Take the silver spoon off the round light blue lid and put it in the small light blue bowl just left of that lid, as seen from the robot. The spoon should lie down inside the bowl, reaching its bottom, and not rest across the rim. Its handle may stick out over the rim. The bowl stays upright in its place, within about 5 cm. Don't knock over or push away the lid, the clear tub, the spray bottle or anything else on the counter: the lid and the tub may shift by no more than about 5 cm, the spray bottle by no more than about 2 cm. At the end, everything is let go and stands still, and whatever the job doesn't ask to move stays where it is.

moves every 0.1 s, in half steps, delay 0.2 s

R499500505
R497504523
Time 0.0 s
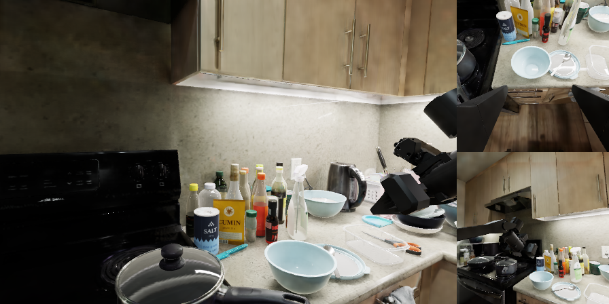C506 R576537364465566566588500547086

R493506543498500497500
R490514566497500495500
R488522586499498494500
R489532604497498495500
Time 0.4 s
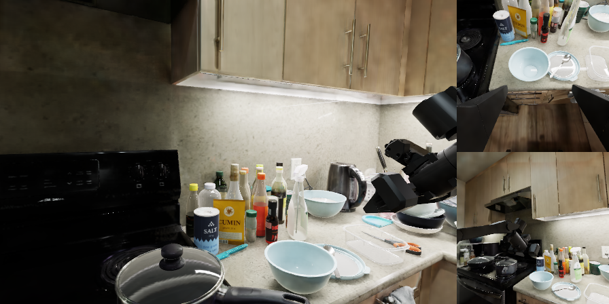C506 R575538370467568565589499546086

R494542617496498493500
R501556625496498493500
R509570629496498493500
R517582632496498493500
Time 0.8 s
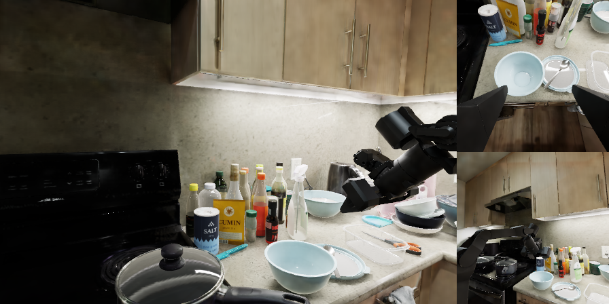C506 R573546391469571563588497547086

R526592626495498496500
R532598618495498496500
R537602606495498496500
R539600591
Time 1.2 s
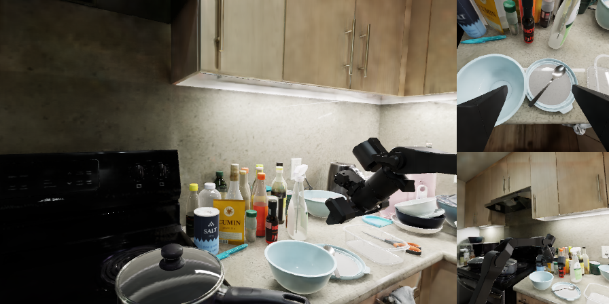C506 R577564417471575560587495548086

R539590574498498497500
R533578557
R526556540
R516534523
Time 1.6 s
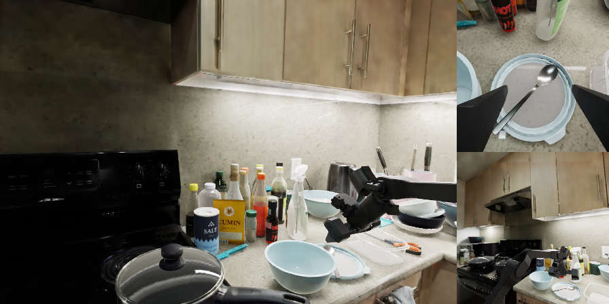C506 R586586434473578557587494550086

R508514509
hold
R498496501
hold
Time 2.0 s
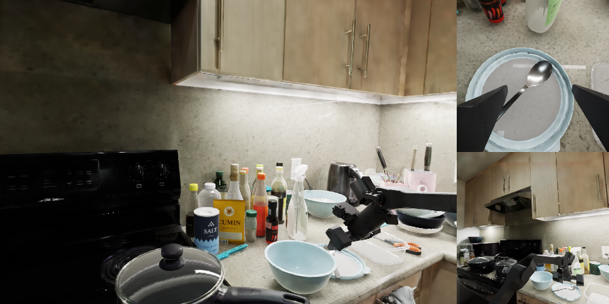C506 R588591437472578557587495549086

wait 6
R498510501499498498500
R495522503
R493530504499496498500
R492532502497494499500
R494526501
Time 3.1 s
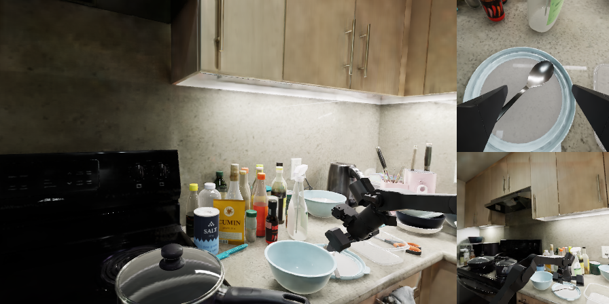C506 R587593438472578556586494551086

R494522501498496497500
R497520502
R497514502
R500512500
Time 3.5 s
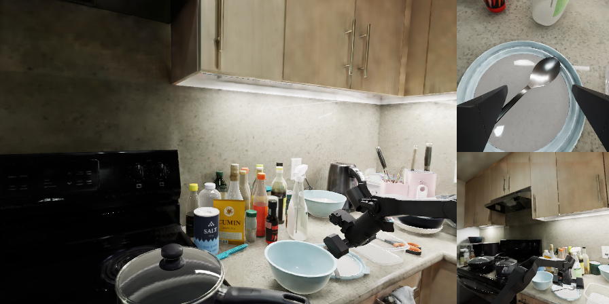C506 R586598438471579555584494553086

R500504500
R504502495500504500482
R509504488498508501482
R511504487498510501495
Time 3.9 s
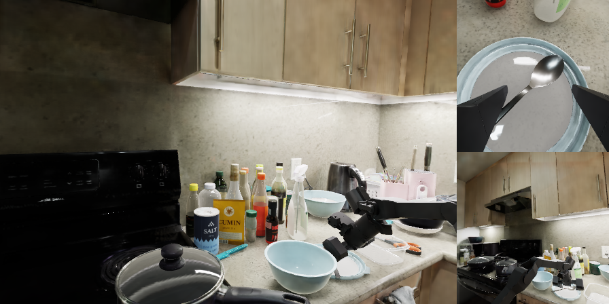C506 R585599438471579554584494554080

R507500491500508500506
R505502493500508500481
R504502491501508502484
R508502490501508502500
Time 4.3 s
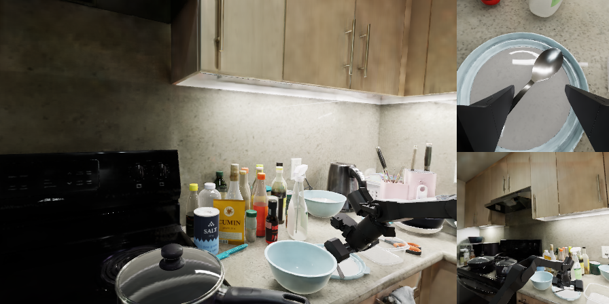C506 R587599436474579556587494549062

R508502490501508502500
R505500493
R506502494501506502484
R504502495505506504483
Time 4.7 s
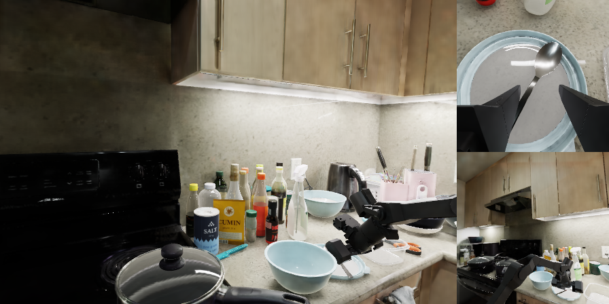C506 R588599434476578558590495544051

R506504494507508505495
R505506493506508506506
R506502494505506504500
R504502495507506505484
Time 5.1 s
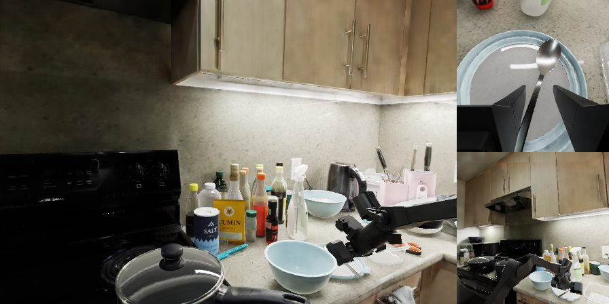C506 R589600433477575562591495540036

R505504497511508507484
R504506495514508508500
R504502495509504507500
R502504496509502507488
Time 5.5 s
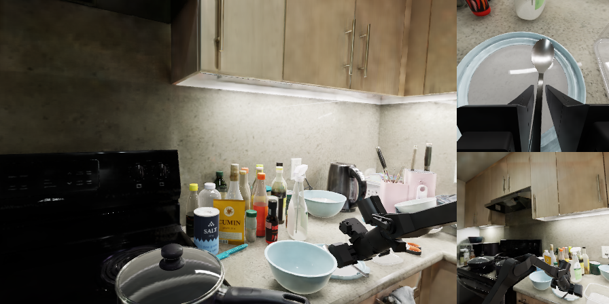C506 R590600432477570567594497535018

R505500501514504508490
R502506499509502504491
R502504499503500501493
R499502498498500501494
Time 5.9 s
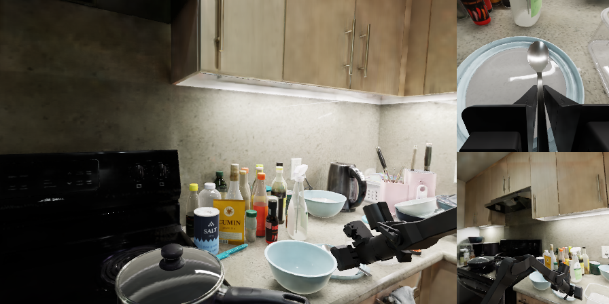C506 R591600432476563574595499533007

R499502498498500501495
R499502498498500501495
R499504498
hold
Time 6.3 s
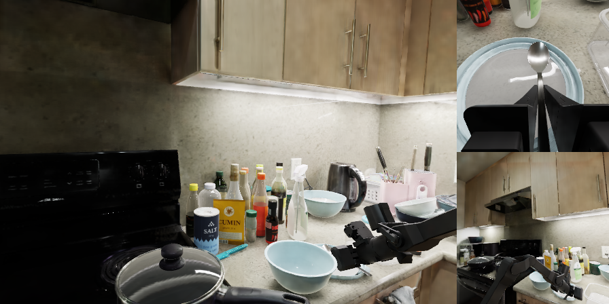C506 R591600432475563574595499533006

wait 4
R502482499
R500460500
R496428498
R494406497
R474410476501498497495
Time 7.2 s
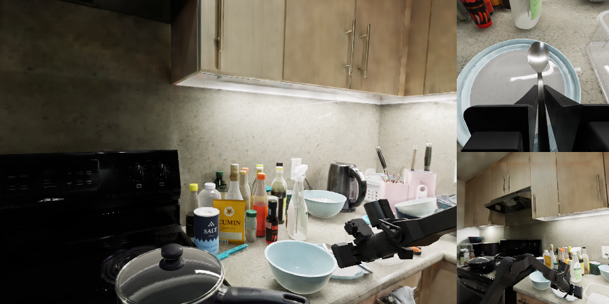C506 R591595432475564573595500533006

R457426458498494497495
R444438445495490496495
R441444442494488497495
R442442441494488494495
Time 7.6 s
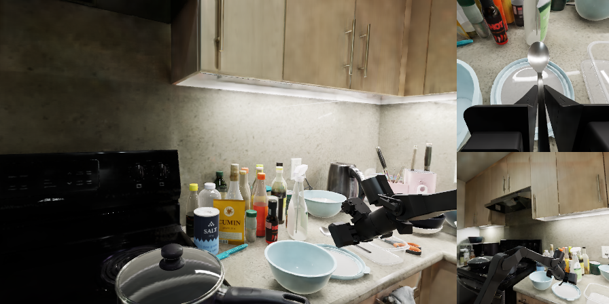C506 R583579425473566570593499537006

R440446440493488495495
R441446442493490495495
R440446440495488496495
R453454451495490496495
